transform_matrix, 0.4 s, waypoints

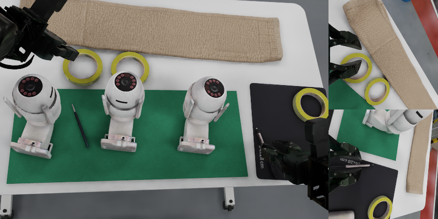R 352 -410 48, 56 11 -82, 19 -98 0, 23. L 622 118 57, 39 -32 -87, -64 -77 0, 33. Camera 152 -3 851, 35 -15 -93, -5 -99 14
right matrix: 0.805 0.187 0.564 0.352 0.154 -0.982 0.107 -0.410 0.574 0.001 -0.819 0.048; gripper: 0.023
left matrix: 0.669 -0.636 0.385 0.622 -0.550 -0.772 -0.319 0.118 0.500 0.001 -0.866 0.057; gripper: 0.033

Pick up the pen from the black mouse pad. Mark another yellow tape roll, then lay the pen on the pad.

right matrix: 0.804 0.187 0.564 0.352 0.154 -0.982 0.107 -0.410 0.574 0.000 -0.819 0.048; gripper: 0.022
left matrix: 0.669 -0.637 0.382 0.622 -0.551 -0.771 -0.321 0.118 0.499 0.004 -0.867 0.045; gripper: 0.034
